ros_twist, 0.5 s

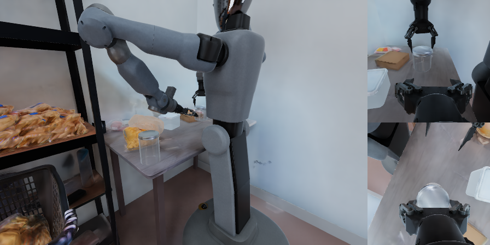R 298 -167 163, -2 0 -100, 90 43 -2, 94. L 251 -6 146, 4 -89 -45, -100 -5 1, 103. Camera -383 712 397, 67 -68 -30, -72 -70 0

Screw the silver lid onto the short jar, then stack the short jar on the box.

right_twist: {linear: {x: 0.056, y: 0.037, z: 0.049}, angular: {x: 0.00, y: -0.01, z: 0.09}}
right_gripper: {position: 0.075}
left_twist: {linear: {x: -0.014, y: 0.102, z: 0.037}, angular: {x: 0.09, y: 0.01, z: 0.06}}
left_gripper: {position: 0.103}
